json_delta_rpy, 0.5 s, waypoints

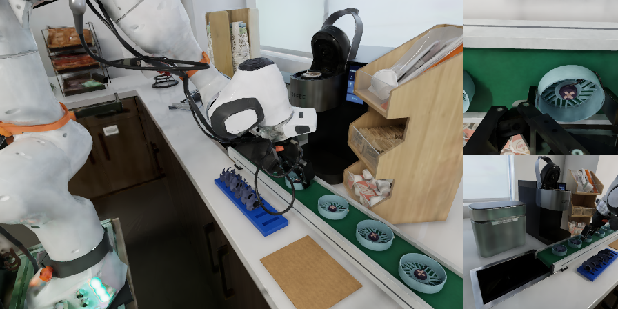R 531 -109 58, 34 -2 -94, 6 100 0, 65. Camera 95 -566 488, 41 77 -48, 85 -52 -10

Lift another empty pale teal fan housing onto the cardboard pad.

{"arm": {"position": {"x": -32.7, "y": -15.3, "z": 50.0}, "rotation": {"roll": 0.1, "pitch": 0.1, "yaw": -8.3}, "grip": 0.30}}
